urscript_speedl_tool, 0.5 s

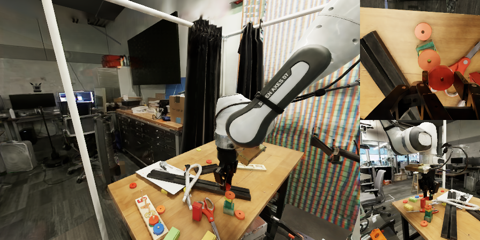R 168 384 489, 2 100 -1, -74 1 -68, 36. Camera 511, -1 24 97, 100 3 0

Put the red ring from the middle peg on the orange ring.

speedl(in_tool([0.011, -0.015, 0.006, 0.00, 0.00, 0.00]), a=5)
rq_move(255)
